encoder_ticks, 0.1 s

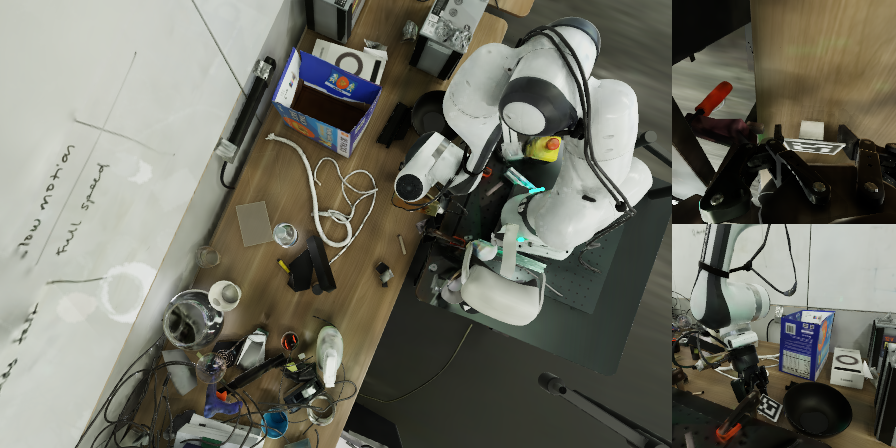R joints -30 37 24 -146 -87 139 159, 297 -52 32, -15 -42 -90, 97 10 -21, 67. Camera 441 323 1407, 3 -7 -100, -91 -41 0
1708,2472,2319,382,1060,3630,3858,67

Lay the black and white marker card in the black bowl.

1695,2333,2396,310,1191,3634,3793,27
